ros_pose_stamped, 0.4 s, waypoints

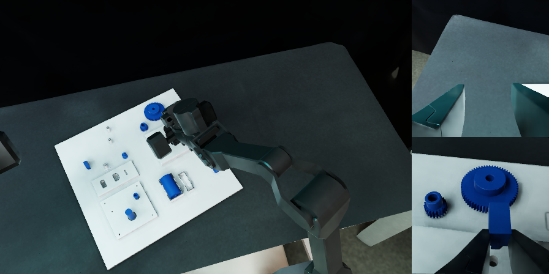R 481 -2 71, 75 36 -56, 43 -90 0, 9. L 354 368 294, 75 24 -62, 31 -95 1, 28. Camera 20 -1 807, 47 -10 -88, -23 -97 -2
right_pose: {position: {x: 0.4812, y: -0.0021, z: 0.0712}, orientation: {x: -0.861, y: -0.192, z: -0.460, w: 0.104}}
right_gripper: {position: 0.0088}
left_pose: {position: {x: 0.3536, y: 0.3679, z: 0.2940}, orientation: {x: -0.887, y: -0.145, z: -0.433, w: 0.064}}
left_gripper: {position: 0.0276}

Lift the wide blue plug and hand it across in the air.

right_pose: {position: {x: 0.3398, y: 0.0275, z: 0.0847}, orientation: {x: -0.843, y: -0.258, z: -0.452, w: 0.135}}
right_gripper: {position: 0.0000}
left_pose: {position: {x: 0.3537, y: 0.3679, z: 0.2942}, orientation: {x: -0.888, y: -0.145, z: -0.432, w: 0.064}}
left_gripper: {position: 0.0281}
